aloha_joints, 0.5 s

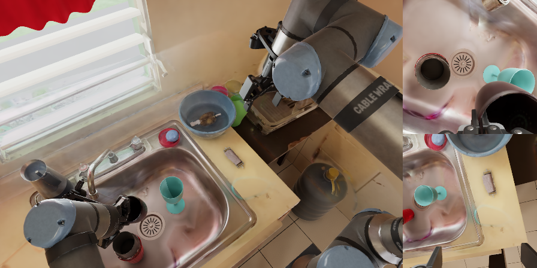R joints -86 -77 -95 -96 101 18, 409 -366 531, 4 19 -98, -24 -95 -19, 88. L joints -96 -82 -124 -53 75 -38, 421 67 331, 16 -27 -95, 48 -82 31, 6. Camera 128 18 1050, 47 -33 -82, -57 -82 0
[-1.671, -1.431, -2.158, -0.932, 1.317, -0.655, 0.07, -1.506, -1.337, -1.651, -1.670, 1.757, 0.309, 1.00]

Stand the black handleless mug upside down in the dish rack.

[-1.868, -1.662, -2.270, -0.046, 0.982, -1.078, 0.00, -1.700, -1.852, -1.263, -2.183, 2.113, 0.342, 1.00]
